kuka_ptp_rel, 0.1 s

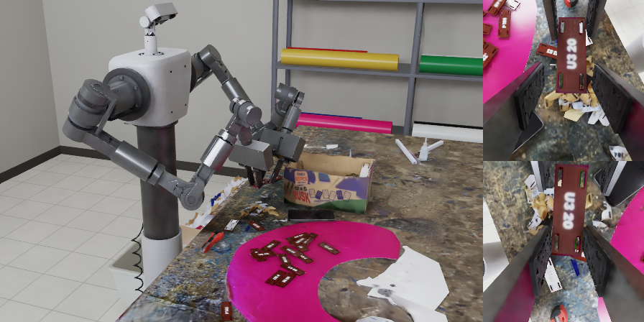R joints 147 -103 -114 -89 35 127 -20, 390 -8 146, 9 32 -94, 95 -32 -2, 28. L joints -128 -93 135 -102 -59 103 40, 415 44 146, -22 -53 -82, -92 38 0, 43. Camera 938 -1680 868, -32 88 -34, 94 34 0

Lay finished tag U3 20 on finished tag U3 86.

R: GRIP(16.7)
L: PTP_REL {A1 -0.05, A2 0.03, A3 -0.06, A4 0.08, A5 -0.04, A6 0.01, A7 0.08}
L: GRIP(43.8)
